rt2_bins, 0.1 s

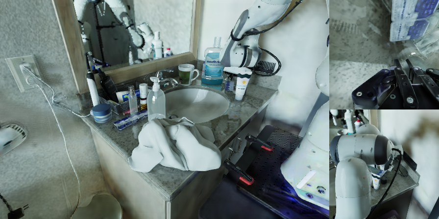R 494 -496 17, 32 -43 -84, 91 37 16, 15. Camera 85 544 382, 60 -62 -51, -72 -69 0

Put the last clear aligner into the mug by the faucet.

0 125 128 128 128 129 124 210
